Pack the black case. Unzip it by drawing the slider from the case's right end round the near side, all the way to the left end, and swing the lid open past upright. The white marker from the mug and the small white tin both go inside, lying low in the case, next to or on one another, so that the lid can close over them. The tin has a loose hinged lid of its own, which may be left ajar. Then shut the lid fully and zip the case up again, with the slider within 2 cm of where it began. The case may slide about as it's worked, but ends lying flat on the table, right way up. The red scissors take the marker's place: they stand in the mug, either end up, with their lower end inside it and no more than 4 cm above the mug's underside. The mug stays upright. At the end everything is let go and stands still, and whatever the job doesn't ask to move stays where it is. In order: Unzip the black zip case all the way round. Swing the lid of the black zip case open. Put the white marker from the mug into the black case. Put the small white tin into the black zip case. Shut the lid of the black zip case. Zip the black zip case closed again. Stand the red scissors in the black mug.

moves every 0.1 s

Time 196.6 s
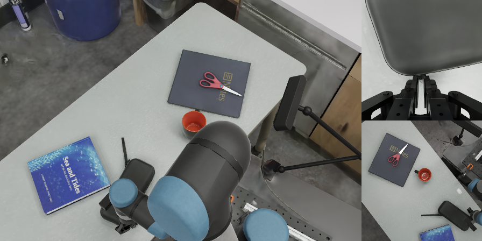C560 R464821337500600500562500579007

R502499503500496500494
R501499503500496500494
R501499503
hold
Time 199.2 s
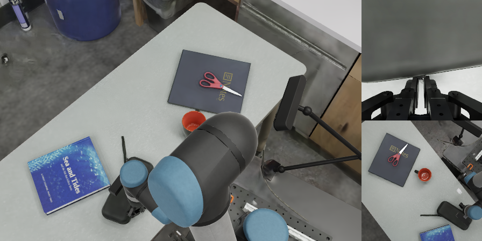C560 R471821350500600499553500585007

R503500507
R503500506
R503500506
R503500505
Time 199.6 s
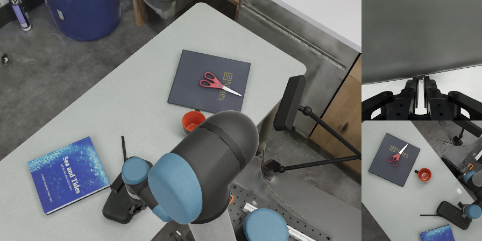C560 R472821352500600499553500585007

R502500505
R502500504
R502500504
R501500503
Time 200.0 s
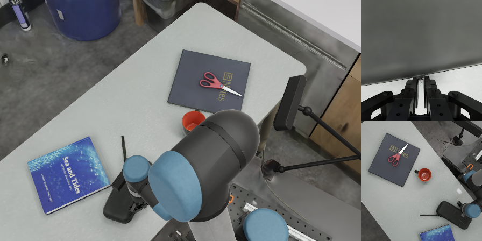C560 R472821353500600499553500585007

R501500503
R501500503
R501500504
R501500503
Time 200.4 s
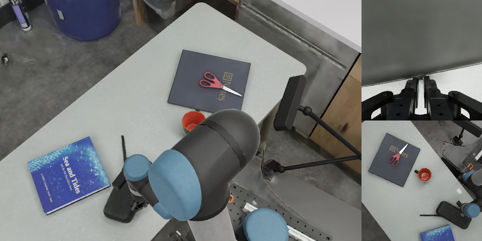C560 R473821354500600499553500585007

R501500503
R501500503
R501500503
R501500503
